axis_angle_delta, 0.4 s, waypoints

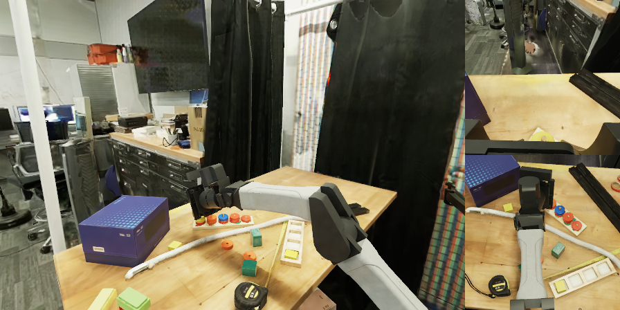R 670 42 58, 91 -14 -40, -13 -99 6, 47. Camera 66 440 447, 71 -66 -25, -69 -73 -4

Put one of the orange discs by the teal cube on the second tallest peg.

position: -0.1 -0.1 0.8; rotation: 0.08 -1.00 0.02 0.7; gripper: 4.6
